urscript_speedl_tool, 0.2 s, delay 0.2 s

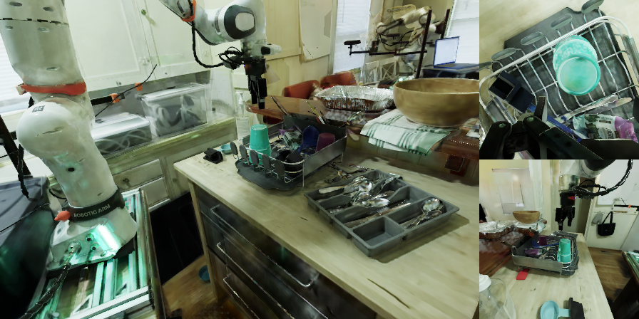R 46 215 880, 0 100 0, -21 0 98, 84. Camera 486, -4 43 90, 100 10 0

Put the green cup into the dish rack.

speedl(in_tool([0.000, 0.000, 0.000, 0.00, 0.00, 0.00]), a=5)
rq_move(0)
